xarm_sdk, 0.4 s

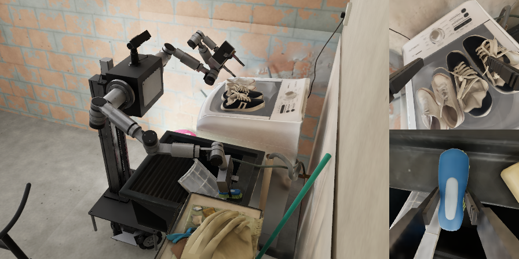R 624 -285 35, 21 18 -96, 13 -98 -15, 32. L 473 378 367, 79 1 -62, -28 -88 -37, 92. Camera 870 -1474 1223, -28 78 -56, 94 34 0
right.set_servo_cartesian([624.1, -285.2, 35.2, -170.9, -13.0, 5.5])
right.set_gripper_position(294)
left.set_servo_cartesian([472.6, 377.9, 367.3, -148.8, -43.7, -40.3])
left.set_gripper_position(850)

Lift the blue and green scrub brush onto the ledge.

right.set_servo_cartesian([627.5, -283.3, 29.9, -170.6, -13.2, 5.8])
right.set_gripper_position(498)
left.set_servo_cartesian([473.0, 378.3, 367.1, -148.6, -43.7, -40.5])
